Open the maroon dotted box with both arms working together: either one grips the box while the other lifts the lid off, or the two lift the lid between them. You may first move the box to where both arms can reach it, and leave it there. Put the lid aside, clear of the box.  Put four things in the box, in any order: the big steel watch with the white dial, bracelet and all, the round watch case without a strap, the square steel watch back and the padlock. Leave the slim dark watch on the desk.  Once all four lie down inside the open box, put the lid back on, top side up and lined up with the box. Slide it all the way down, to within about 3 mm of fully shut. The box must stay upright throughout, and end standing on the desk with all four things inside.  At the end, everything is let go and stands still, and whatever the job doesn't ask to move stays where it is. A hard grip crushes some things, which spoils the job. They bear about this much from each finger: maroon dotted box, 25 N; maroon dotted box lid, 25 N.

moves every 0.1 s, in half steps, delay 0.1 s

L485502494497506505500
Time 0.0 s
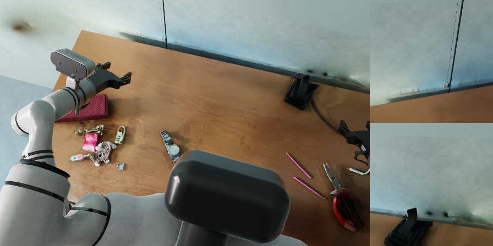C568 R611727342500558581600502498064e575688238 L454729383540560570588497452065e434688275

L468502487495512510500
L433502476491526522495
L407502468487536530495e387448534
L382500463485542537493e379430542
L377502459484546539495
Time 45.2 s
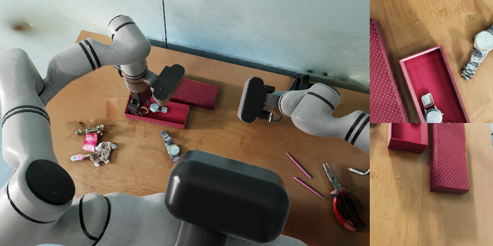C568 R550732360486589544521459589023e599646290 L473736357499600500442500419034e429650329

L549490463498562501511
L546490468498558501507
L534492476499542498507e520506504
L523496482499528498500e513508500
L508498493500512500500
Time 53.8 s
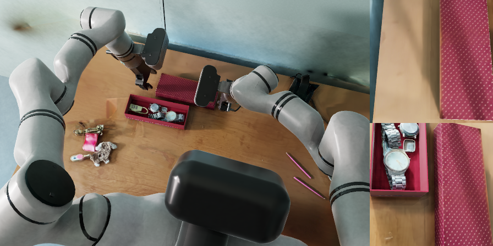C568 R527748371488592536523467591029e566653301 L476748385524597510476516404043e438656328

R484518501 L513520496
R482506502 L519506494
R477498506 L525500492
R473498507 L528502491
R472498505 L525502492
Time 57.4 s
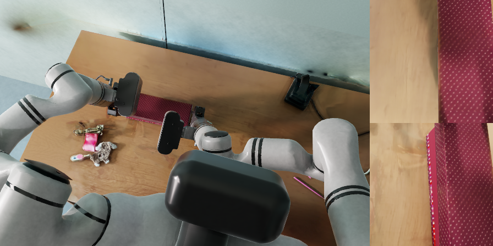C568 R506743353488582555523448582029e565657299 L458739364517593532478536409043e405663300

R464492512502494506500 L515498506498502494500
R464492512502496506500 L515498506498504494500
R464492512501496508500e482484508 L515498506498504494500
R465494509492494507500e482474515 L518504503489502493500
R471494508484494503500 L521510499480502492500
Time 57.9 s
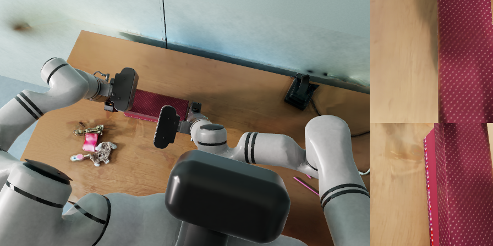C568 R504744356488583554522449583029e561655300 L455740366518594531478534409043e406662302

R471494508482496504500 L522510503478502492500
R470494506483496506500 L522510501478502492500
R470496506481498506500 L521510499478502492500
R470498506480498504500 L523512499478500491500
R472504503489498506500 L525512498487502492500
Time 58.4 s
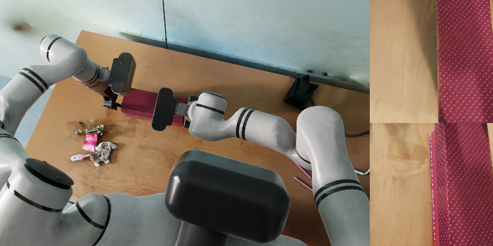C568 R503744358489592539520464591029e555650302 L454743368520597514480518404043e410659311

R475508500498500507500 L526512496496502493500
R477510499502498506500e487496500 L527514493498502494500
R475512500502496506500e487494500 L527514493498502494500
R473508501502496506500 L525514494498502494500
R474510498503498508500 L525514494498502494500
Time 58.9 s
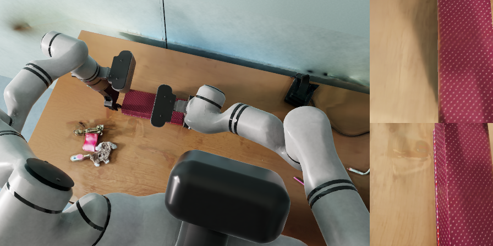C568 R503748358490593536520467592029e551650302 L454747369520597511481515403043e413660313

R474504498501498508500 L525508492
R475500500500498506500 L527502493498504494500
R475496500500498506500 L525500494500504494500
R475494500502496506500 L525500494
R477494499503498508500 L527498493
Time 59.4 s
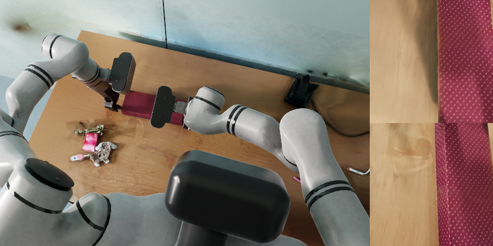C568 R503749358490593535520467592029e550651301 L454749369520597511480515403043e414661313

R477494499503498508500 L527498493
R477494501502496506500 L527498493
R475496502502496506500 L527498493
R475496502500498506500 L527498493
R485494499501498508500 L517498494
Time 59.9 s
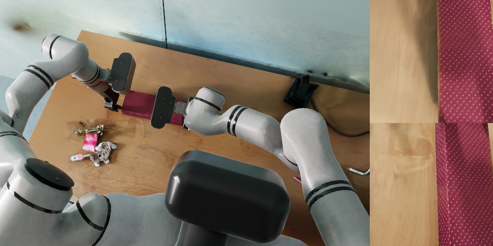C568 R503749358490593536520467592029e551650301 L454749369521597511480515403043e413661313

R492494496503498508500 L509498497
R501494497502498506500 L502498499
R509496497 L492498503
R510474499 L492476503
R509452501 L494454500
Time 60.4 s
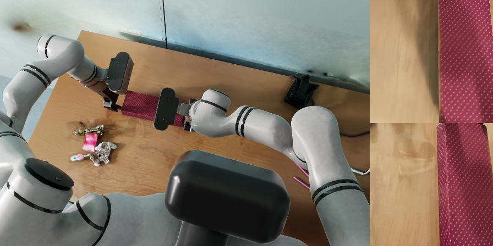C568 R503748356486592535520468592029e556649302 L454748369524597510479515403043e412660313

R513424487503498501500 L484426495
R515408468503498503500 L470410487497502499500
R521422474 L466424488
R521444487504498501500 L473448490499500498500
R511472494 L485476492
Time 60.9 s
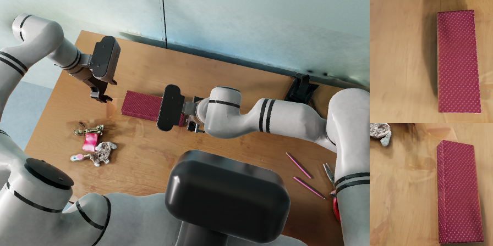C568 R505731350484592536520467592029e566639306 L449730367525596510479515403043e406652312

R505490503 L492494496
R505498503
hold
R503500503
hold
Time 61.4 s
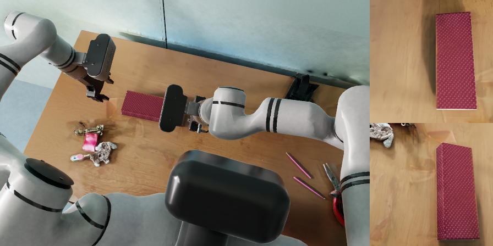C568 R506729349483592536519467592029e568637306 L448728367526596510479515403043e404651311

hold
hold
hold
hold
hold
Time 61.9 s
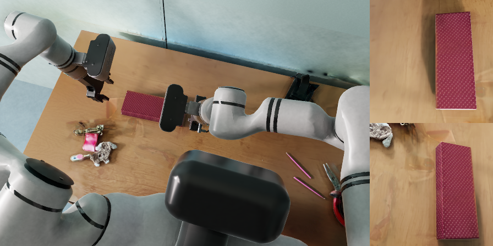C568 R506729349483592537519467592029e568637306 L448728366526596510479515403043e404651311

hold
hold
hold
hold
hold
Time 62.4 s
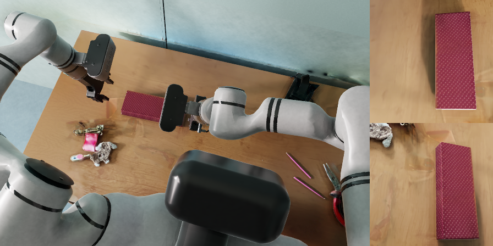C568 R506729350483592537519467592029e568637306 L448728366526596509479515403043e404651311

done
